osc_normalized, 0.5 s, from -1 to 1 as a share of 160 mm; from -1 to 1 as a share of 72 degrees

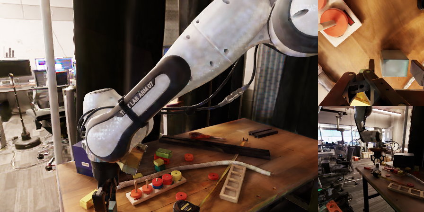R 597 241 29, -1 0 -100, -64 77 1, 54. Camera 121 479 461, 71 -66 -25, -69 -73 -3

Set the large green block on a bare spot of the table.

[-0.001, -0.002, -0.002, 0.000, 0.000, 0.000, -0.32]
